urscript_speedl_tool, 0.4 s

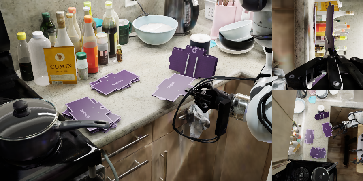R 189 715 1123, -86 0 52, 0 -100 1, 3. Camera 764, 0 54 84, 100 0 0

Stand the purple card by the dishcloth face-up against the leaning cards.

speedl(in_tool([-0.009, 0.064, 0.008, 0.17, 0.04, 0.71]), a=5)
rq_move(255)
